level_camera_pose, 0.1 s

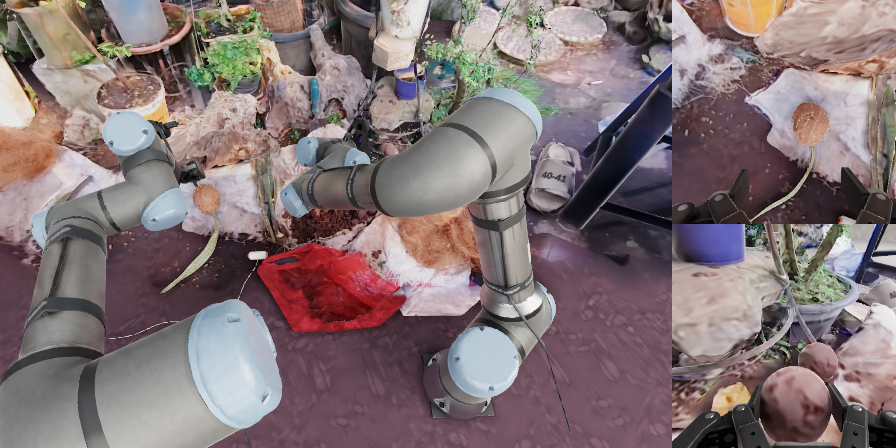R 148 842 825, 73 49 47, 56 -4 -83, 66. L -391 719 589, -15 92 36, 93 0 38, 87. Camera 942, -1 83 56, 100 1 0
R537711456573549547556496417066 L402680397485592536593500538087

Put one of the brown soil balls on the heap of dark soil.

R523701441565560546559497419026
